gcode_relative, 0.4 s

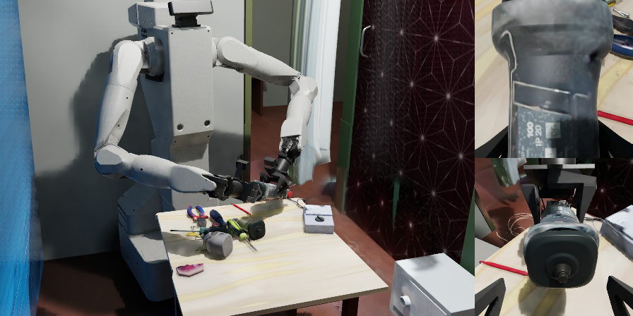R 487 61 147, -40 82 -40, 90 43 -2, 89. L 441 172 100, 31 -70 -64, -91 -42 1, 64. Camera 1925 -765 881, -83 45 -34, 48 88 0

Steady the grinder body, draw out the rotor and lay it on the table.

T1 G91 G1 X-4.2 Y5.3 Z-3.5 A-0.2 B0.3 C0.5 S89.3
T2 G91 G1 X-0.7 Y-0.3 Z-0.5 A0.0 B0.0 C0.0 S22.8
